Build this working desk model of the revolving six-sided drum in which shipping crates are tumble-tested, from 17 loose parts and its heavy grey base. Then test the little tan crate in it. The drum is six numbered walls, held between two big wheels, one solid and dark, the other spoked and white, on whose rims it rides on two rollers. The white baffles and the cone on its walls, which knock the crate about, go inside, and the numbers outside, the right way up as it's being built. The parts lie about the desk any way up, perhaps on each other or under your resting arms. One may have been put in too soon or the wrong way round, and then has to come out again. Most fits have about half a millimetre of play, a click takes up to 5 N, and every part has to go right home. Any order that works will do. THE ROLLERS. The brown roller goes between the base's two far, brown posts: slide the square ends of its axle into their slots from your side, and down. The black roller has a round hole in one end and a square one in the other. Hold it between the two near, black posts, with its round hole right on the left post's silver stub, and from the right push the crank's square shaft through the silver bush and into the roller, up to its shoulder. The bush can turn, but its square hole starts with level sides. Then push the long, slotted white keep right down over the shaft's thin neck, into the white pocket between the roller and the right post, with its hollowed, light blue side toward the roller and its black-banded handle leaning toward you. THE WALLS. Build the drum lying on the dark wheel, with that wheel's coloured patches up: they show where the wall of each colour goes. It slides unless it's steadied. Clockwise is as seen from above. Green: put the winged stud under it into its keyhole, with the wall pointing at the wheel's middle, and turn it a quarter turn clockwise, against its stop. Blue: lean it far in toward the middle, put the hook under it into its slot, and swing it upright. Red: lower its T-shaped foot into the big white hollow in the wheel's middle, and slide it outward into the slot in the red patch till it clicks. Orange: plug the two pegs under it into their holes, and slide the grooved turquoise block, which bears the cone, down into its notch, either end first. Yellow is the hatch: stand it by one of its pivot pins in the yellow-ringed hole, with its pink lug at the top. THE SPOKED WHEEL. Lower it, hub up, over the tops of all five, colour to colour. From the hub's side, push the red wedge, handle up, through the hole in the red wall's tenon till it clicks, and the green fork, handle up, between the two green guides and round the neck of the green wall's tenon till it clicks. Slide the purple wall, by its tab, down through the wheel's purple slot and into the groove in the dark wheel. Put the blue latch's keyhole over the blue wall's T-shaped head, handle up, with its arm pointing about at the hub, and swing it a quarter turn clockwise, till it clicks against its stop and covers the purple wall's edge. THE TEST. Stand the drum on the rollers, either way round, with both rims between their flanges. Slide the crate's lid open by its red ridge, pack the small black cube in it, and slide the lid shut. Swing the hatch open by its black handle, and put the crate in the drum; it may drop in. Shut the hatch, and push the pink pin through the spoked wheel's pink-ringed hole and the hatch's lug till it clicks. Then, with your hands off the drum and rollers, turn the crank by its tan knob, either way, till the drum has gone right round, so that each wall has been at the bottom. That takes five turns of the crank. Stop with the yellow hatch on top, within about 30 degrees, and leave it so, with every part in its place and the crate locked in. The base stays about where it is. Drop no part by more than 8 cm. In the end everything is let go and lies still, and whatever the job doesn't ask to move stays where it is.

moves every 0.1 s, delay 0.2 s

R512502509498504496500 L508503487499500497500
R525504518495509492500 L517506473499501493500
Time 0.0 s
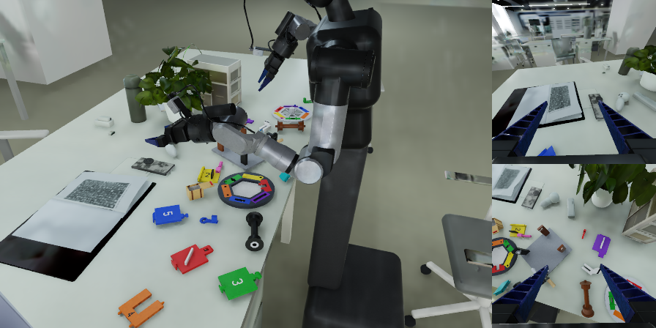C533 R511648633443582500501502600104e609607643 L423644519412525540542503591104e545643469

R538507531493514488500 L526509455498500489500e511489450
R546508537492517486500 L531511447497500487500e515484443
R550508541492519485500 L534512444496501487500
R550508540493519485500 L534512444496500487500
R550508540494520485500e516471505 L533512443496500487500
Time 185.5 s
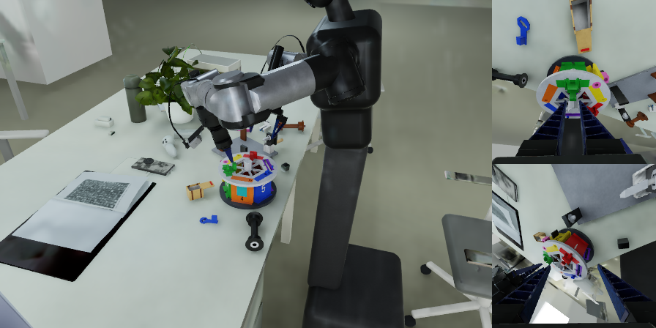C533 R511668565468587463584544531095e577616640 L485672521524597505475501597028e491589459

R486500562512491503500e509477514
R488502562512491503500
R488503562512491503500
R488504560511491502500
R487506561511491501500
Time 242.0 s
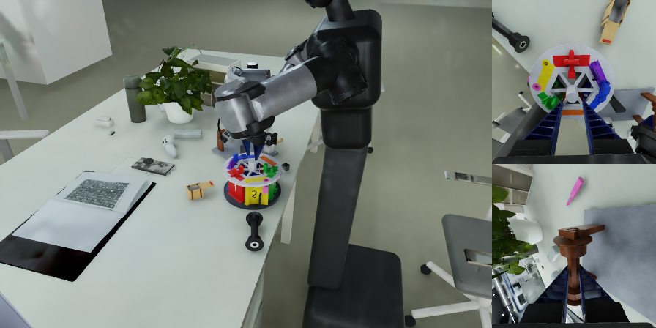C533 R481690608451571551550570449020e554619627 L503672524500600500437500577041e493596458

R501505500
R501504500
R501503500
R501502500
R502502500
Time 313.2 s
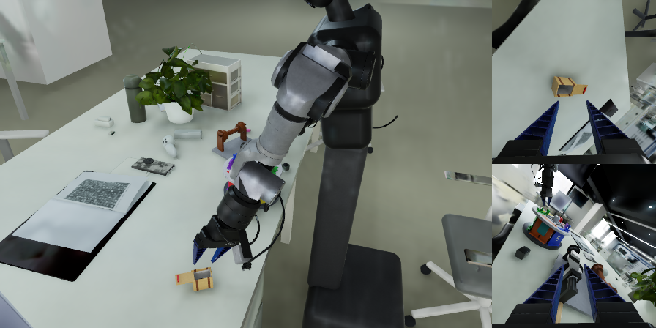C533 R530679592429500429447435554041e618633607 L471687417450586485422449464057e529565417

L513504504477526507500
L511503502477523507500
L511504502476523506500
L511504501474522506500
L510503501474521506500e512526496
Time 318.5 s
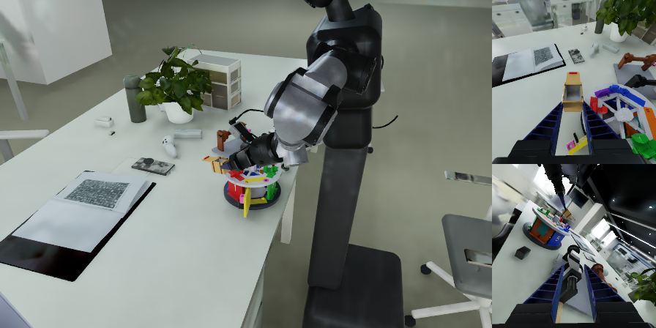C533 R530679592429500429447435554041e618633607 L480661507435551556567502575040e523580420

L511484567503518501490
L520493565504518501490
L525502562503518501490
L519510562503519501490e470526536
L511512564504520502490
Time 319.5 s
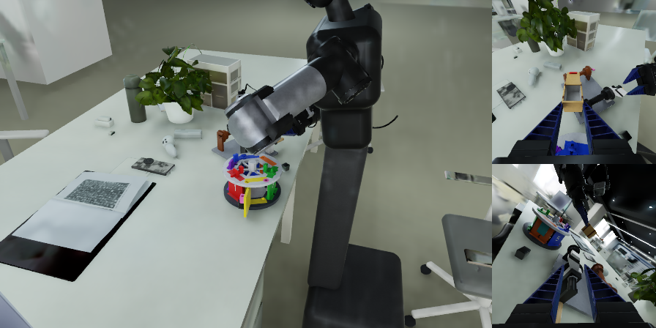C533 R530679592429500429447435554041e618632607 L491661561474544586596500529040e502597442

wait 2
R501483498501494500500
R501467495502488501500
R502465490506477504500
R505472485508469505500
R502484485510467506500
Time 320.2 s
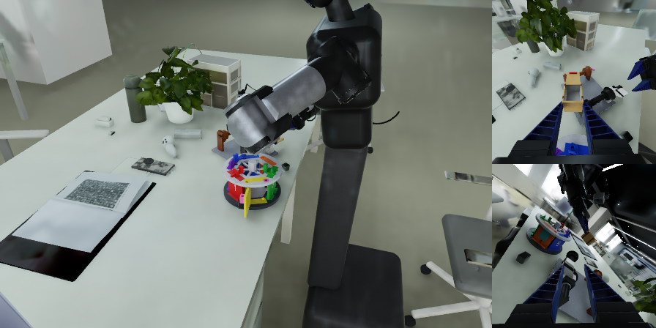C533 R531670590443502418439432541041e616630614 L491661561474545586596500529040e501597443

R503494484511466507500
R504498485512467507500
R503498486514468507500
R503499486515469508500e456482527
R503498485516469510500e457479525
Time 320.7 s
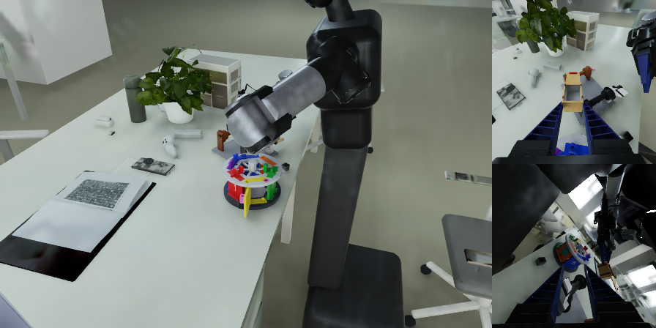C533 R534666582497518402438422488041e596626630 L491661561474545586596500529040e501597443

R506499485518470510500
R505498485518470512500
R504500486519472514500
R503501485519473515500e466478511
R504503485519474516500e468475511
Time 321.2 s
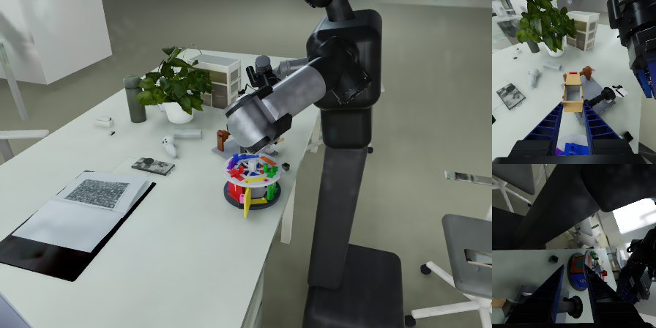C533 R535666576538551423473426438041e577619638 L491661561474545586596500529040e501597443

R505506486521475518500
R505511484520476520500
R504515482518476521500
R504528481517478522500e476498490
R505538482516478523500e478503486
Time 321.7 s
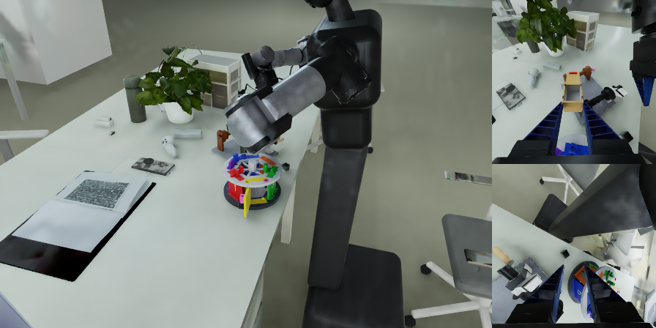C533 R536671569538586466526455415041e563613637 L491661561474545586596500529040e501597443

R507543482515479524500
R507543479514480525500
R509530483509485517500
R511518488505490509500
R503508496502496504500e495501496
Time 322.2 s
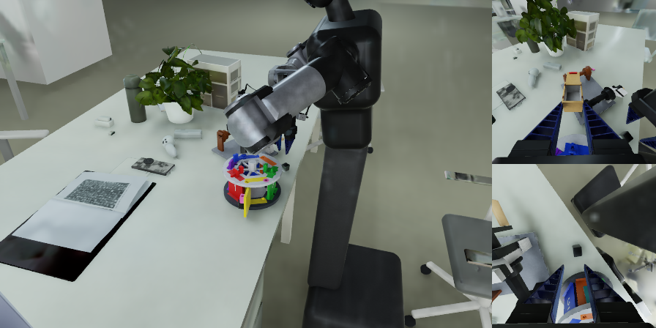C533 R537691561504600498564496423041e556618629 L491661561474545586596500529040e501597443

R505502497e495497500
hold
hold
hold
hold
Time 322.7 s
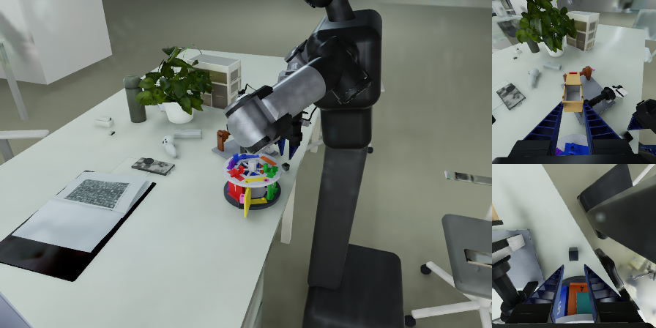C533 R538693560500600500566500425041e555620627 L491661561474545586596500529040e501597443

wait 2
R500506500
R499512500
R499516501
R500515500
R501509500
R500508500
R499510500
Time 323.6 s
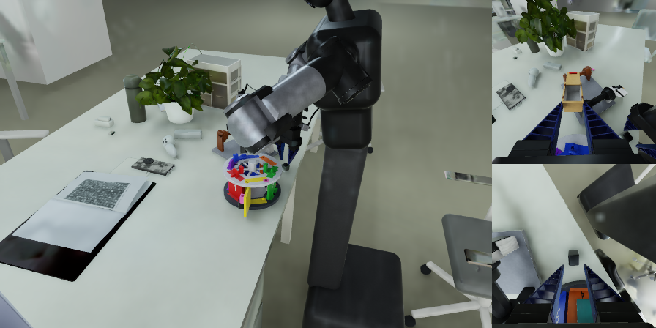C533 R538699560500600500566500425041e556621626 L491661561474545586596500529040e501597443

R500512500501499501500
R501510499
R502507499
R500504500500500499467
R500502500500500500467
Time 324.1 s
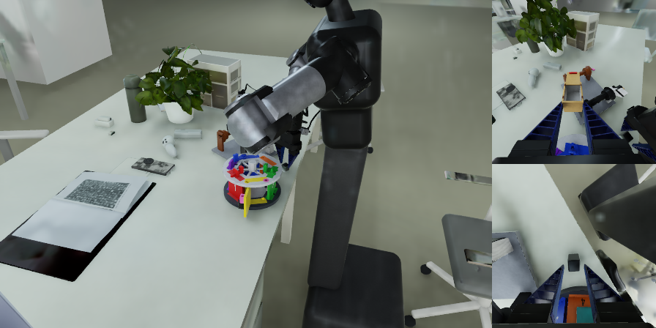C533 R538703560499600501567501426041e557622626 L491661561474545586596500529040e501597443

R499500499500500500480
R499500499499500500486
R500500499499500500486
R499500500500501500486
R500494500
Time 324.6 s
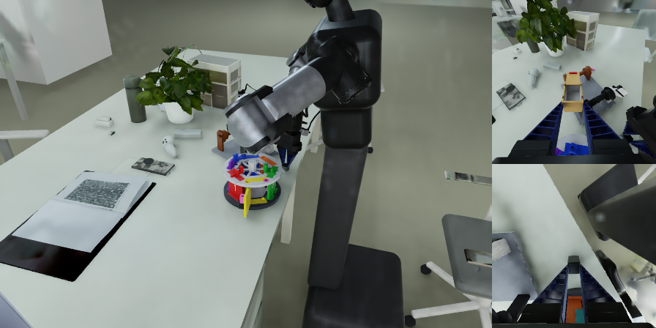C533 R538703560500600500567500426023e557622626 L491661561474545586596500529040e501597443

R500488499
R499484499
R498484500
R498485500
R499491500
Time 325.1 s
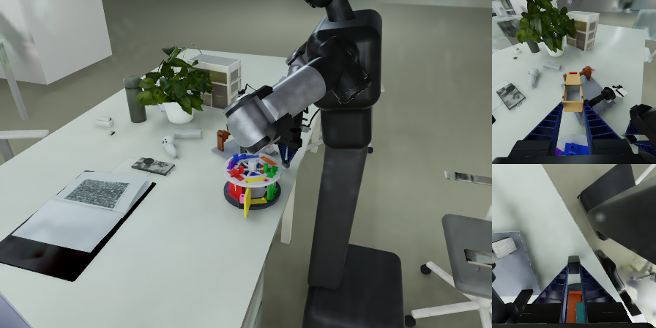C533 R538698560500600500567500425023e556621626 L491661561474545586596500529040e501597443

R499497500
Re496496501
Re496496501
hold
hold
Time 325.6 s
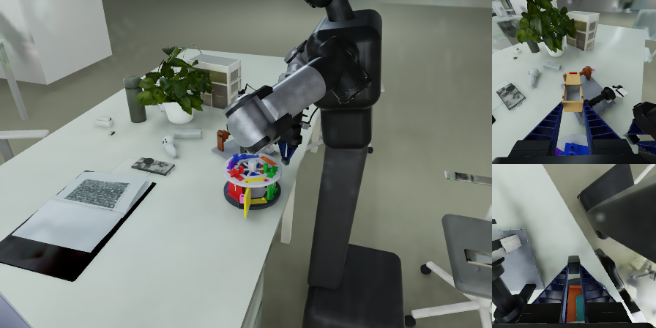C533 R537696559500600500567500425023e554619627 L491661561474545586596500529040e501597443

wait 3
R495486501500496500490
R489472502499492500490
R478456502499488502490
R474447503499486501490
R471442502498486502490
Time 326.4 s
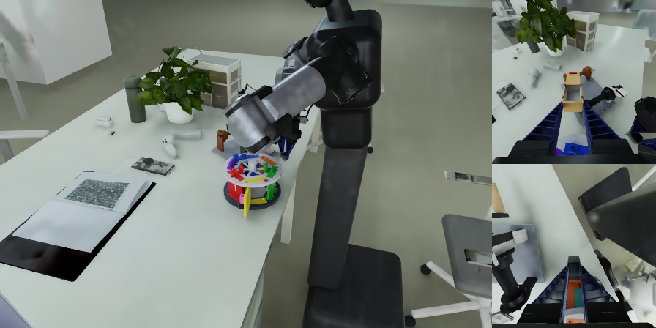C533 R535686561502600500574499433023e550613628 L491661561474545586596500529040e501597443

R471442503498486502490
R473443503498485502490e477451506
R471443503498486502490e480447505
R469443504499486502490
R469443503498485502490
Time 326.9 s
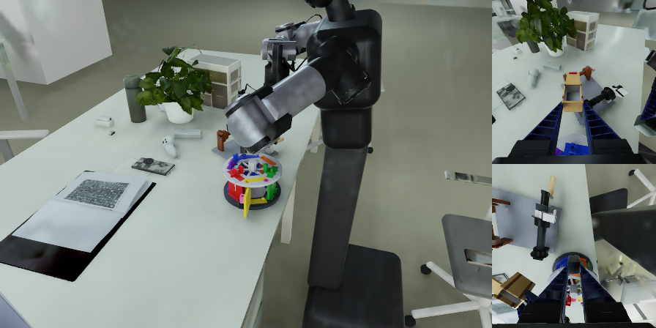C533 R524658562503600497590496456023e539594631 L491661561474545586596500529040e501597443

R462449504497480502490
R455454505497476503490e491462495
R452478506497474502490e491474492
R450499507497473502490
R459528506497477500490
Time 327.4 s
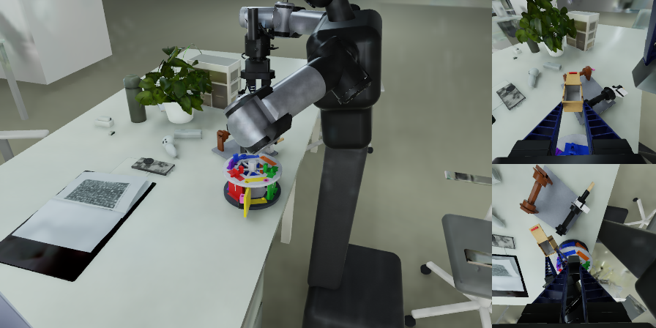C533 R502636564502600492600499504023e533579628 L491661561474545586596500529040e501597443

R465543505497481501490
R481539504499488500490
R490525502499495500490
R496510500e499499498
R500504500e499496499
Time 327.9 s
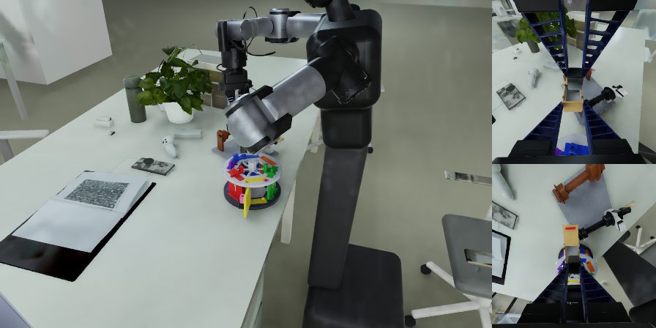C533 R490649566502599489596501529023e530582625 L491661561474545586596500529040e501597443

hold
hold
hold
R499504500
R499506499499500499490
R500508499
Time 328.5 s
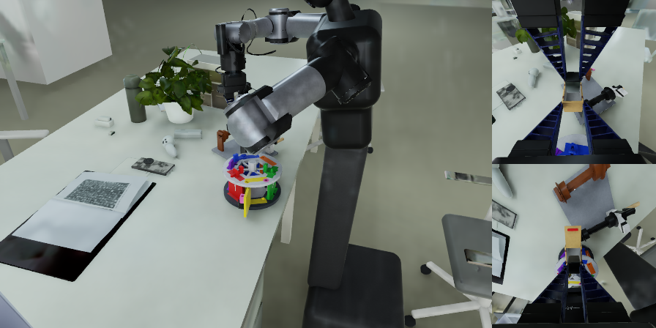C533 R490651566502599489596501529023e530583624 L491661561474545586596500529040e501597443

R501507499498500499490
R501505499
R500505500
R499504500
R500505500
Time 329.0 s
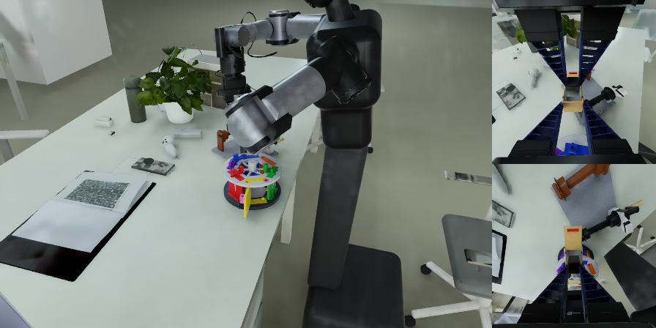C533 R490653565504599487596500529023e531584624 L491661561474545586596500529040e501597443

R500505499
R500505499
R500505499
R500505499
R501505499
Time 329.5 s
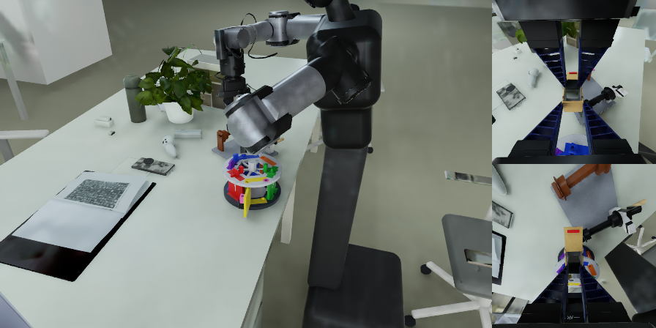C533 R490655565503599487596500529023e531585624 L491661561474545586596500529040e501597443

R501505500
R501505500
R500505499
R500505498
R501504499
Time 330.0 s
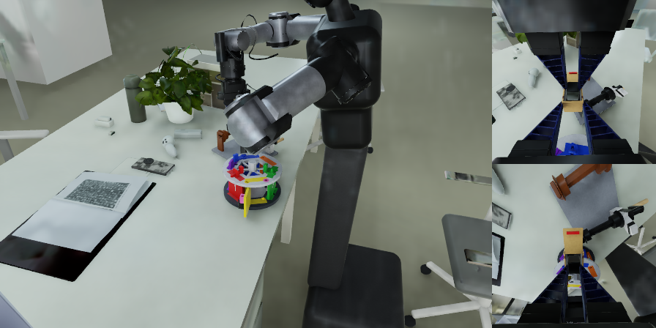C533 R490657565504599487596500529023e531586624 L491661561474545586596500529040e501597443

R501502500
hold
hold
hold
R500501500500500499514
R500500500500500499514
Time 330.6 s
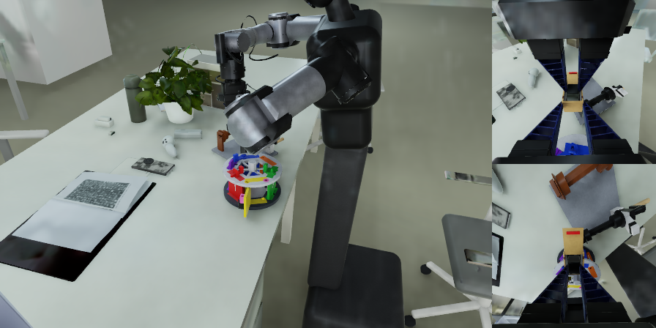C533 R490658565504599487596500529023e531587624 L491661561474545586596500529040e501597443

R500500500500500500511
R500500500500500500509
R500500500500500500509
R500500500500500500509
R499491502500502500509
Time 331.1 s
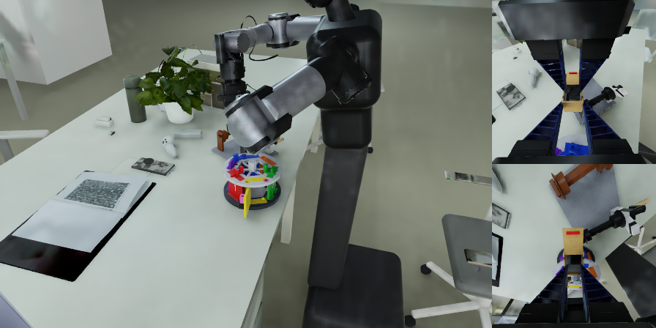C533 R490658565504599487596500529027e531586624 L491661561474545586596500529040e501597443

R499482504500503499509
R497483505500509499507
R496489506500515499500
R497495508501522497482
R497496509501526497482
R497498510500528496490
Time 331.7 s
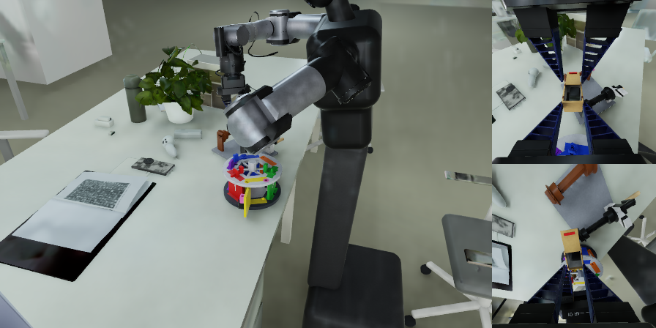C533 R489653568505599487600496501024e532584626 L491661561474545586596500529040e501597443

R496500511500530496500
R496501511501530496500
R496501511501530496500
R497501510501530496500
R497501511501530496500
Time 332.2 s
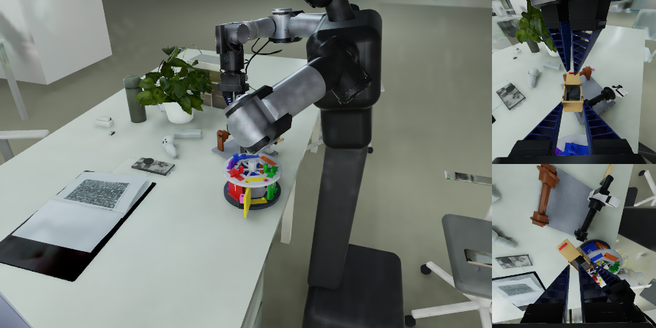C533 R487653573505599486588489453019e534583630 L491661561474545586596500529040e501597443

R496501511501530496500
R496502511501530496500e505507504
R496503511501530496500e505508504
R497504509501529496500
R497503507501520498500
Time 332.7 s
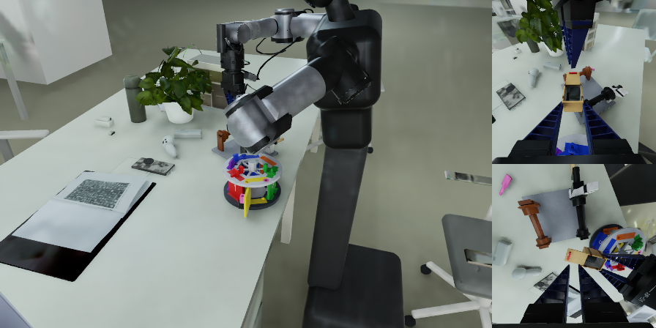C533 R486654579505599485547485413019e537584632 L491661561474545586596500529040e501597443

R498502505500512499500
R499501503500506499500
hold
hold
hold
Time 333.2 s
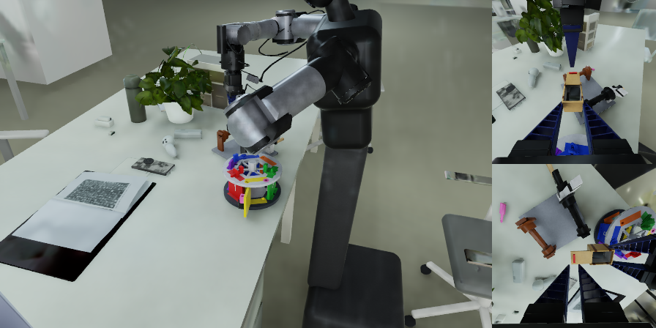C533 R485655581505599485527484405019e538585633 L491661561474545586596500529040e501597443

hold
R499501499
R500504499
R500505499
R501506499501500501500
R501506498
R502505498
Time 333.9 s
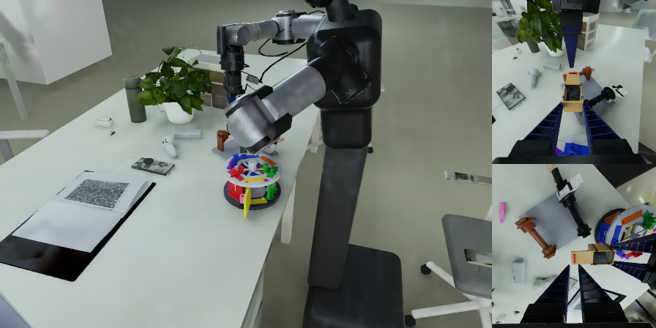C533 R484656581504599486527485405019e538586633 L491661561474545586596500529040e501597443

R502505499
R502505499
R502506498
R501505498
R501505498
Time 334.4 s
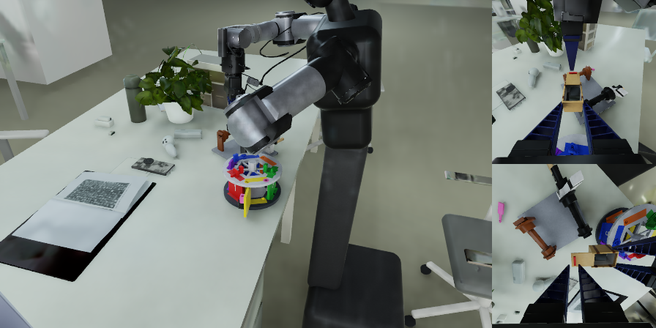C533 R485658581504599486527486405019e538587633 L491661561474545586596500529040e501597443

R501505499
R501506499
R501505500501500500500
R501504500501500500481
R501502499500500500481
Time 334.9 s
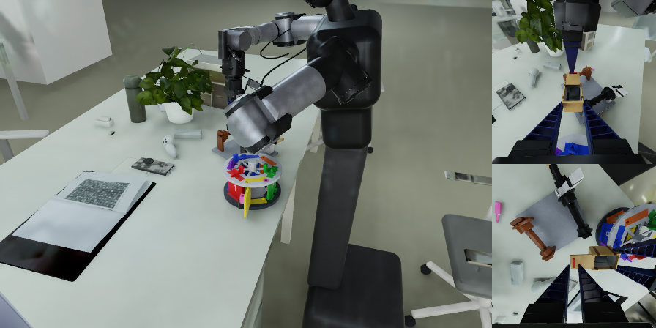C533 R485660580504599486527486405019e538588632 L491661561474545586596500529040e501597443

R501501499500500500493
hold
hold
hold
hold
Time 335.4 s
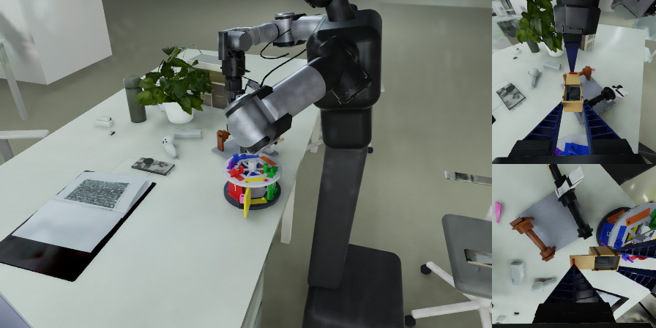C533 R485660580503599487527486405000e538588632 L491661561474545586596500529040e501597443

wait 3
R501501500500500500524
R501501500500500500524
R500500500500500500517
R499498500
R499498500
hold
hold
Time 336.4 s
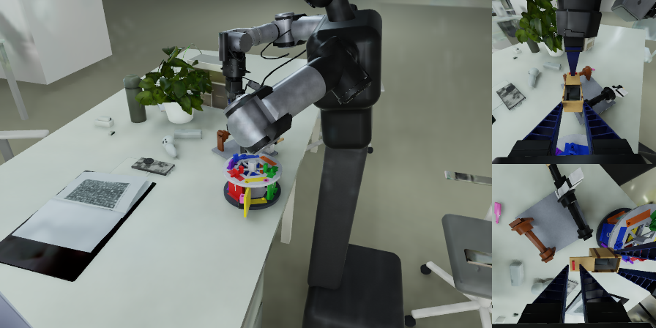C533 R485661580504599487527486405023e538587632 L491661561474545586596500529040e501597443

R499493501
R499488502
R498485502
R499485501
R499485502
R500491501
R500497500
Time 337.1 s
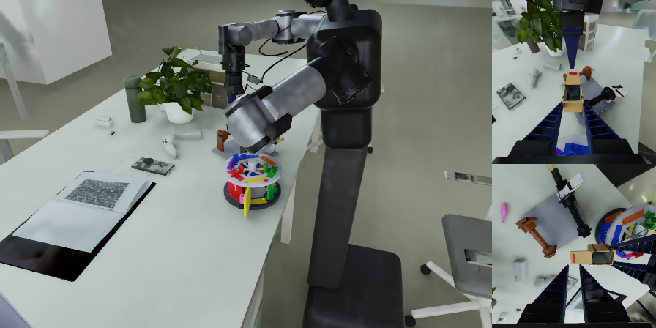C533 R485654581504599487527486405023e538585633 L491661561474545586596500529040e501597443

hold
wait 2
R501502500500499500495
R501505499500499500495
R501504499
R501503500
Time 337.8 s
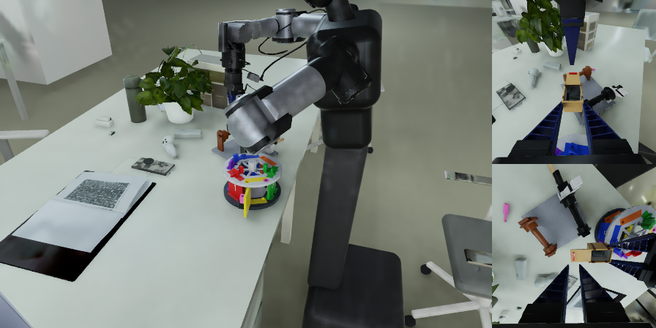C533 R485654581503599487528486405019e538584633 L491661561474545586596500529040e501597443

hold
hold
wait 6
R500503499
R500505499
R500506499
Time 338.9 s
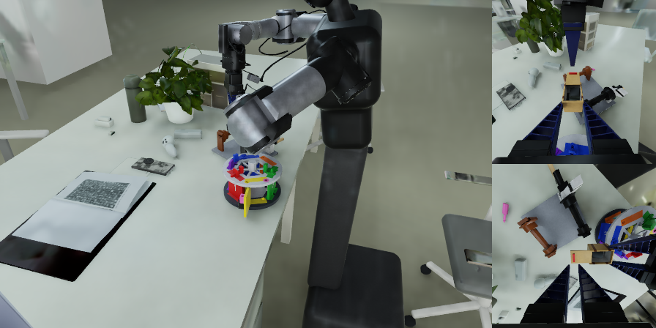C533 R485655581503599487528486405019e538585633 L491661561474545586596500529040e501597443

R500506500499500499500
R500505500
R500504500
R500504499
R500504500
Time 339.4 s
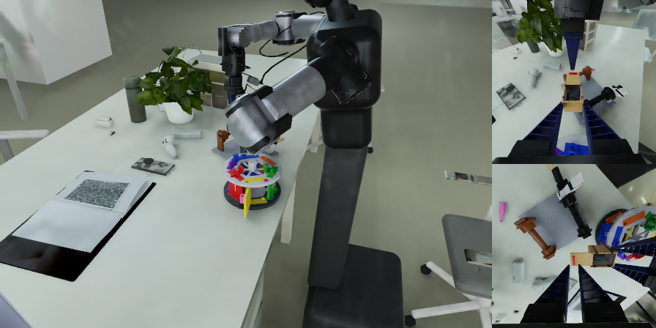C533 R485657580504599486528485405019e538586633 L491661561474545586596500529040e501597443

R500504501
R500504501
R500504500499500500500
R500504500
R500504500
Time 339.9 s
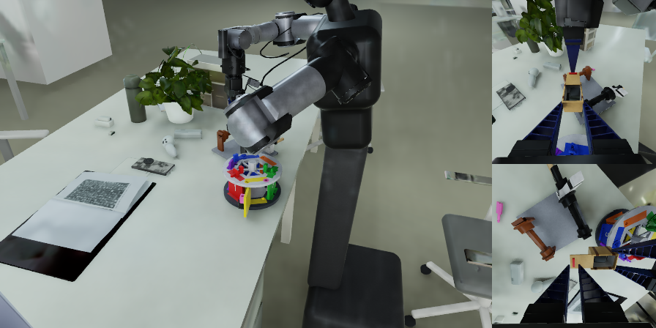C533 R486659580504599486529485405019e538587633 L491661561474545586596500529040e501597443

R499504501
R500504500
R500503500
R500502500499501500481
R499501501499501500481
